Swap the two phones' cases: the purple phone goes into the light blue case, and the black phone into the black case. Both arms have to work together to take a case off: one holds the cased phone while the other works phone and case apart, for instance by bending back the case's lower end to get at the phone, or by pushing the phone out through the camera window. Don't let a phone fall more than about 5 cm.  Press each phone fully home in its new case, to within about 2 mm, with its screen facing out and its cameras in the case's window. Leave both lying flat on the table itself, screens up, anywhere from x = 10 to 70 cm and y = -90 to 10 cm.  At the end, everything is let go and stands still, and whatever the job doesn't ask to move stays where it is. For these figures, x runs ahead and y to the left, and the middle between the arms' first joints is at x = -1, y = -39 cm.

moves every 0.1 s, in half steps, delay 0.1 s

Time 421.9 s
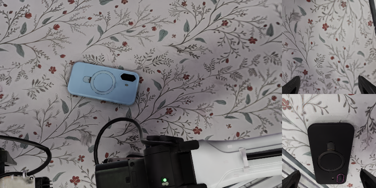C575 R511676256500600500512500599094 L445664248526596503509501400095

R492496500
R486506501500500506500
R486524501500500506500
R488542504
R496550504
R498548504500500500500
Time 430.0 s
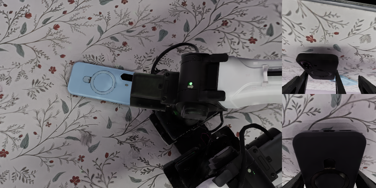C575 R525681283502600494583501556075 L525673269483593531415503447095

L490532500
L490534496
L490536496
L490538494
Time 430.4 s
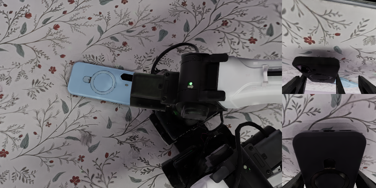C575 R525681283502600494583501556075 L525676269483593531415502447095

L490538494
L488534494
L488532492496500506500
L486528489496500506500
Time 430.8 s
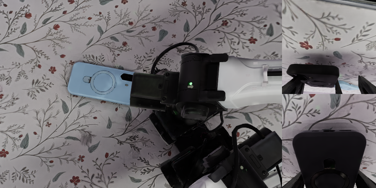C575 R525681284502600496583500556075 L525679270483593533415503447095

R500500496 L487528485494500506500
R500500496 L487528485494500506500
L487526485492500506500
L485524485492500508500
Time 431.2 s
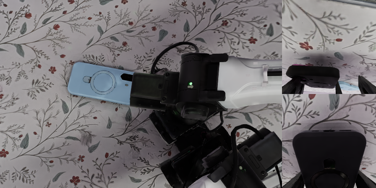C575 R525681284502600496583501556075 L525680270483593533415503447095

L489520486492500506500
L489516486494500506500
L490512488494500504500
R504502500 L494504492
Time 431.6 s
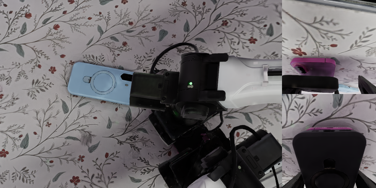C575 R524680283501600494583502556075 L524682269481593531415500447095

R504504502 L496502494
R504504502 L496500496
R504504500 L496502496
R504504502 L496500496
R504504502 L496500496
R504504502 L496500496
R504504502 L498500496
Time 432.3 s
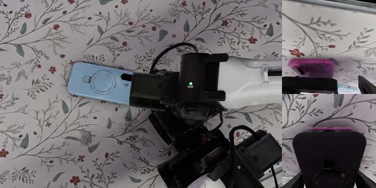C575 R524680283501600494583502556075 L523682269481593530415500447095

R504504502
R504504502
R504504502 L494492496498500504500
R504502502 L490484492496500506500
R504502502 L496464494
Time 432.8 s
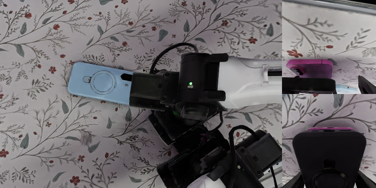C575 R524680283501600494583502556075 L523682268479593529415498447095

R504502502 L502446498500500502500
R504502502 L512434492504500496500
R504504504 L515430487508498494500
R508500506 L503426464508498492500
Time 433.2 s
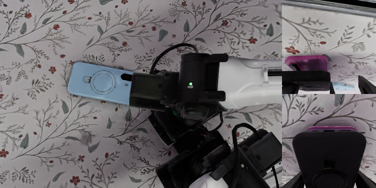C575 R524680283501600493583503556075 L522679267478594526416495447095

R512498506502500496490 L492414440508496492500
R517490521504498498490 L471404417508494492500
R527480539508494498490 L452400404508490492500
R553476588518494501490 L410410402506482494500
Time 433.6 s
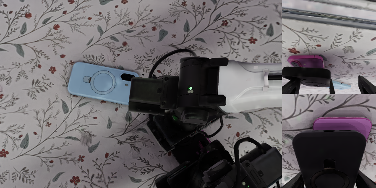C575 R522678278497599485583510556075 L521675260482594529417501445096

R583482631528496499490 L372424395502476500500
R610496646524504497490 L365446411502460498500
R601488624518506509490 L390472442508446488500
R569498581513502517490 L437486484515426481500
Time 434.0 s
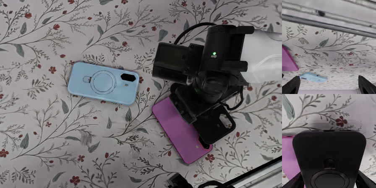C575 R540680298505600496585498553075 L499666243474594524425496434096

R542516554509502516490 L469490513517412475500
R511530526505500514490 L508484548523398467500
R493538514504498512490 L524482563525390465500
R486530507504498512490 L537480573527388465500
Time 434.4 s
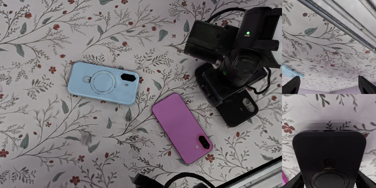C575 R548683303504600498585497553075 L493667243472594518453503412096

R486524507502500510490 L539480578527386465500
R488518508502502508490 L533482579527384467500
R490514506502502506490 L529482579525384469500
R492514506 L525484581525382471500
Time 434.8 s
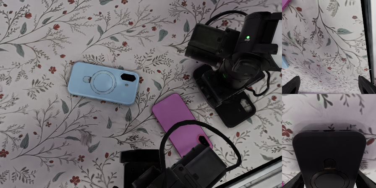C575 R548685303502600499584499554075 L496667253476596512512515402096

R496512504 L523484583525382473500
R498510502498502502521 L517486583525382473500
R500510502498502500521 L515488583523382475500
R506496498498502498520 L509488584523382475500
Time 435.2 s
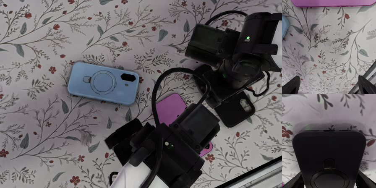C575 R548685303501600499584499554094 L498667263479598507563519424096

R510482496496502496500 L507490586523382477500
R506458496496488500500 L503492586523382479500
R498434500496474506500 L501492584523382479500
R486422503495446516500 L497494584521382481500
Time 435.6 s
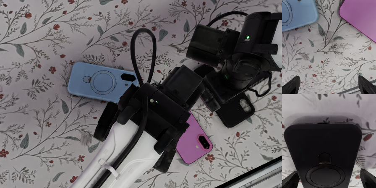C575 R550684302506600498582496558094 L497669274483599503594517470096

R482418503493424524500 L493494586521382481500
R490430500491406526500 L487494588519380483500
R496444496489396526500 L483496585519380485500
R500452492489388526500 L479498583517380485500
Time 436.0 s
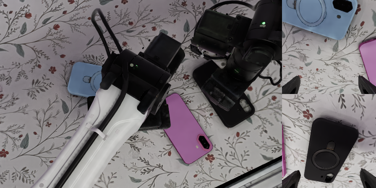C575 R550675304501600497555503584094 L495671285489599499596511525096

R500454490491386528500 L475500579517380487500
R502456488493384530500 L471500577515380487500
R503456486493382532500 L469500577515380487500
R505460486495382534500 L467502579515386487500
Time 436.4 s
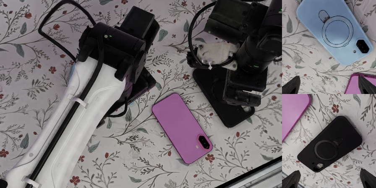C575 R551670305495600492504508600094 L489674295494600497569507572096

R509464482497382534500 L463504579514390489500
R511466480499386534500 L469504569514412491500
R509464480499388534500 L474502559512432492500
R507468482499408532500 L486496544512456494500
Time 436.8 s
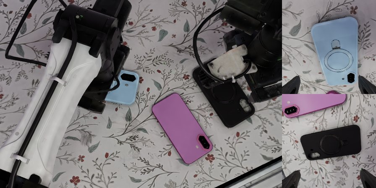C575 R554665305489599488452505588094 L482678303497600496531504595096

R505472484499424528500 L499490536512474496500
R501480486497452522500 L503486528512486498500
R499484486495470518500 L505484526512492498500
R497490486493486514500 L503484524512494498500
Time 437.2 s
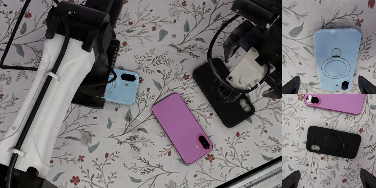C575 R555663305485598486428499569094 L481678305498600496522504597096

R497492486492492512500 L503484524512494498500
R495492486492496510500 L503484524512494498500
R492490488492498510500 L503484524512496498500
R494492490494500510500 L503488520510498500500
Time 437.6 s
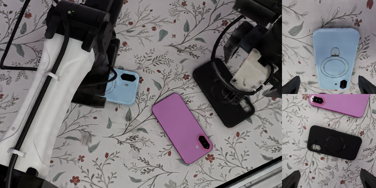C575 R555662304484597484426499567094 L482677306499600498520502598096

R494494494496502506500 L501494514508498500500
R496496496 L502500510
R494498500 L500502506
R494500502
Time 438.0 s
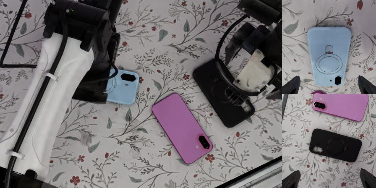C575 R555662303482597482426498567094 L482676308500600502519498598096

R496500502 L498502498
R496500502 L496502496
L496502496
L496502496
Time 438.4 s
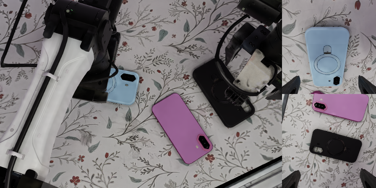C575 R555662303482597482426499567094 L482677308500600502519498598096

hold
R498500504
R498500504
R498500504 L500496500
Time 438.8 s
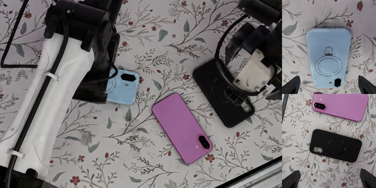C575 R555662303482597482426499567094 L482677308499600501519499598096

L500496500
L502504508504502498500
L503512514508502496500
L502528512506502498500
L498532512506500498500
L498522512508500496500
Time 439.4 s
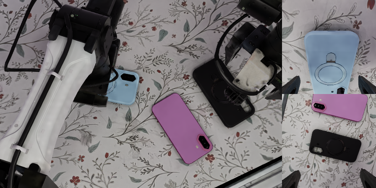C575 R555661303481597482426498568094 L482683307499600499519501598096

L498518510508500496500
L498506508508500496500
L500500500500500500500
hold
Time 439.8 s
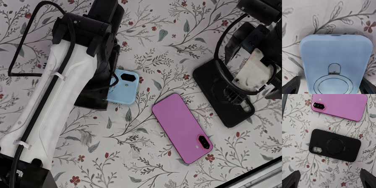C575 R555662303482597482426498568094 L481687306498600499519501598095

hold
hold
R498504492510488496500 L500498500498500500460
R497508486520478493500 L500500500498500500460
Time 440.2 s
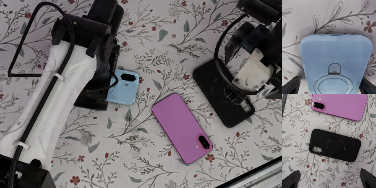C575 R555662303482597483426498568094 L481687306498600500519501598081

R488510453535456487500 L502490490496502500460
R479508425545436486500 L507478482496502500460
R476506403553420486500 L521458469498520498460
R478502397557412488500 L536440457500538496460
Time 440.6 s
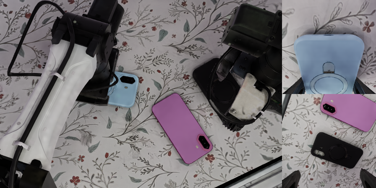C575 R551663291492600496410494543094 L481687306498600498519502598075

R468498407558410490500 L555434434502566494490
R455494414560408490500 L575432417504590492490
R435498415558414490500 L582436407506606488490
R425502415554418490500 L583446413509614484490
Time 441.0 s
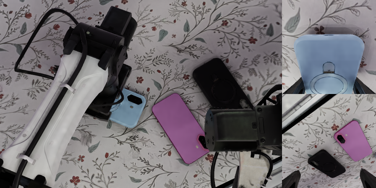C575 R543663272491598518401491495094 L488682293496600494551507586075

R425512429542436492500 L571462413509612482490
R428518447532450493500 L563472412509608480490
R433524485522470495500 L551486426509586482490
R432528507516484497500 L544494442509568482490
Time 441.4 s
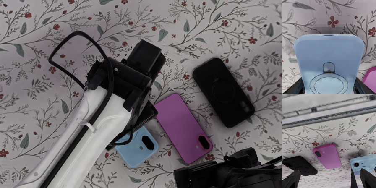C575 R529666259486595529406496467094 L496681276496600493586507551075

R441526522512492498500 L533502469509544484490
R449524522508496498500 L523510483507526486490
R471512523508498498500 L518504495506514488490
R483502517506496500500 L516494499506508488490
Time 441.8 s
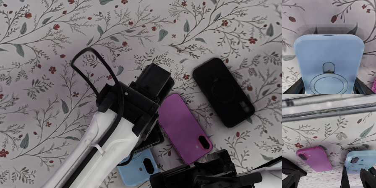C575 R521671260487594531406499465094 L497684271497600493593505536075

R496498512506496500500 L518486501506506488490
R500496510506496500500 L516486499506506488490
R502496510506496500500 L514486497504506490490
R502496510506496498500 L514484497504506490490
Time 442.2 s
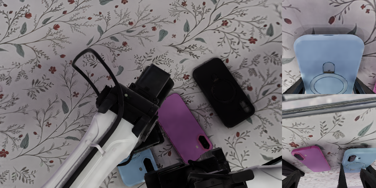C575 R520671261487594532407499464095 L497685272498600494593504536075

R502496510 L514482499504504490490
R502498508 L514482501504504492490
R502498504 L510490500502502494490
L504498498
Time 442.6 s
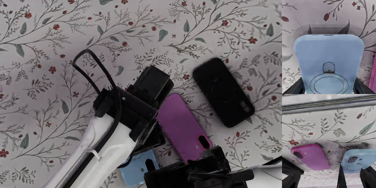C575 R520671261486593533407500463095 L499682272502600496594499534075

L500504498
L498506498
L498504500
L498504500
L498504500
L498504500
L498504500
L498504500
L498504500
R498504504498500502500
R494506506
R493516514
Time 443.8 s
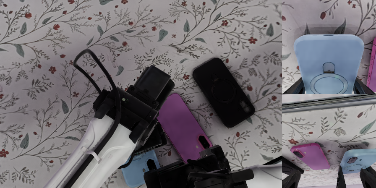C575 R520671262486593534407500463095 L499682272503600496594499533075

R495526518500498500500
R497532518
R499532516502498498500
R498528508
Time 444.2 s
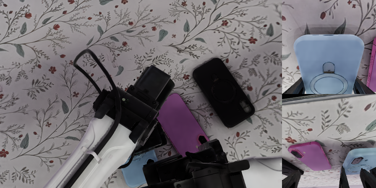C575 R520673265487593534407500464095 L499682272503600496594499533075

R498528504
R500534502
R504538502
R506542502
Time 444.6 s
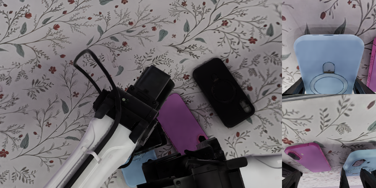C575 R519675266486593534407499463095 L499682272503600496594499533075

R506542502
R506540502
R506538502
R506534502
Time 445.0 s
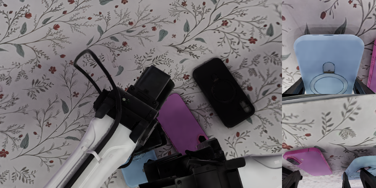C575 R520677266485593534407499463095 L499683271502600495594499533075

R508530502
R508526500 L500494500
R510526500502500494500 L502494500
R510526500500498494500 L502494500
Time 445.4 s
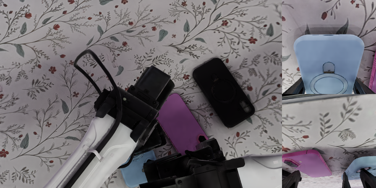C575 R520678266484593534407498463095 L499683271501600495594500533075

R510526500500500494500 L502494500
R510524500500498494500 L502494500
R510520500500498494500 L502496498
R508516500500500494500 L504496498
R502504498 L502496500
